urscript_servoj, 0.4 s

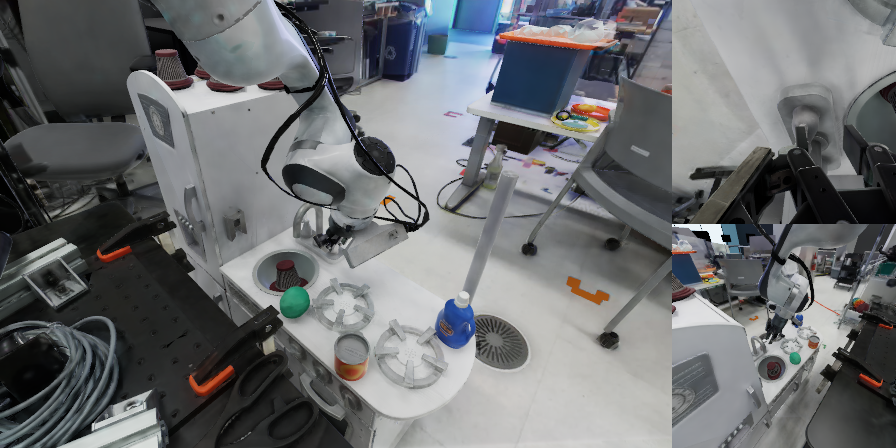R joints 10 80 -7 -72 73 150 -136, 690 96 79, 22 43 -88, -97 21 -14, 33. Camera 232 -334 595, 59 56 -59, 70 -71 3
servoj([0.1674, 1.3897, -0.1182, -1.2600, 1.2812, 2.6166, -2.3812])
rq_move(157)

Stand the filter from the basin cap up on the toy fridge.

servoj([0.1730, 1.2115, 0.0063, -1.6040, 1.5196, 2.8113, -2.5231])
rq_move(40)
